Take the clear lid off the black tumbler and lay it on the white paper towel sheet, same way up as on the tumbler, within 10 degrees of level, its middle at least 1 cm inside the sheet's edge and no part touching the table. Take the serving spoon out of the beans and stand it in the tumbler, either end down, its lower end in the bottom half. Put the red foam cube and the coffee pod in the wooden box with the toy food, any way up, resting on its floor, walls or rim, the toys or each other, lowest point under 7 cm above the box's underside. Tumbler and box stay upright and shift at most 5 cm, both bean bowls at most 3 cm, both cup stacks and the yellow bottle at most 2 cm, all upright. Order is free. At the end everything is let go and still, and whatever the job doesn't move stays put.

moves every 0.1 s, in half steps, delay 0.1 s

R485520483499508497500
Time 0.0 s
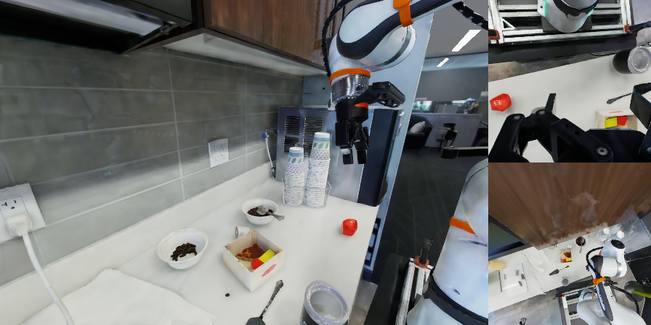C518 R570544367505593464425480438084e628464291

R471538464500514493500
R456556450499520490500
R447564442500524488500
R443566440500526488500
R443564440500526488500
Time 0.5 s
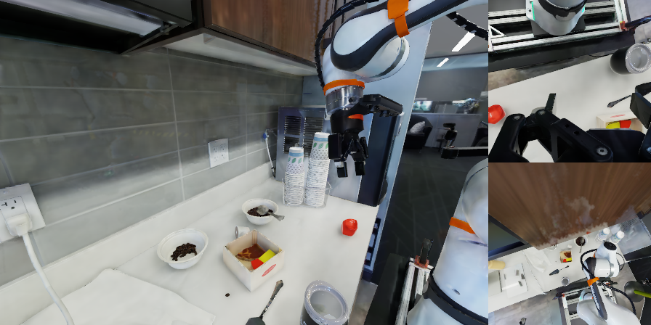C518 R563553359507592462418483445084e627464291

R443562440498528489500
R442560439498528489500
R442560439498528489500
R442560439498528489500
R442560439498526489500
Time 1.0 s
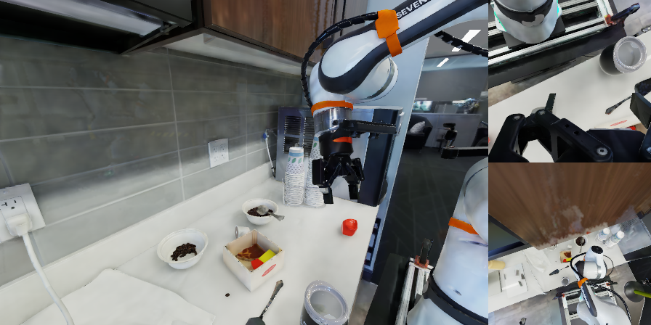C518 R555563349507591459411488457084e625463291

R442558439496526488500
R443560437496526488500
R445562438496528488500
R445564438496528488500
R450564444495526490500
